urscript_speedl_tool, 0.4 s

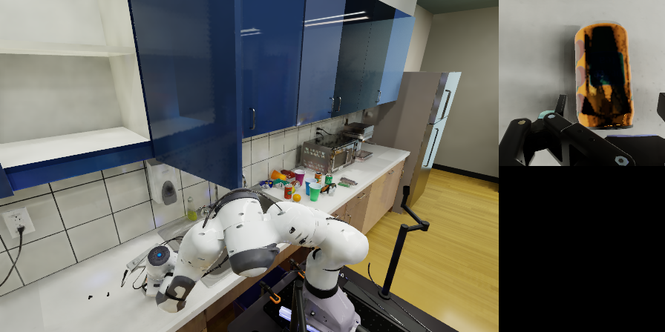R -391 862 767, -27 85 45, 64 -19 74, 88. Camera 907, 0 38 93, 100 0 0

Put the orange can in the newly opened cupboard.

speedl(in_tool([-0.003, -0.002, 0.030, 0.00, -0.01, 0.00]), a=5)
rq_move(116)
